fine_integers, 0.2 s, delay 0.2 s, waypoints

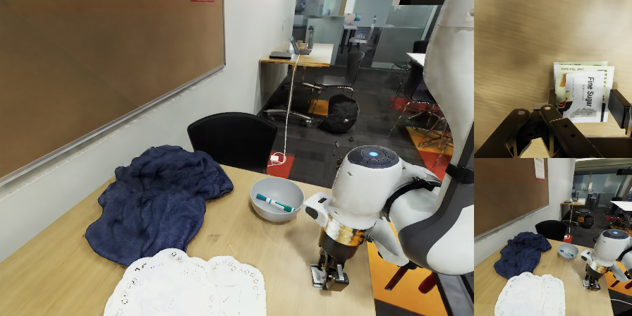R 404 -14 21, 0 1 -100, -20 98 1, 56. Camera 513 346 566, 26 -79 -56, -95 -32 1
40383,-1354,2116,-3142,31240,158,5579

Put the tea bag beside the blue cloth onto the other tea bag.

40229,-1505,1905,-3152,31216,48,5601
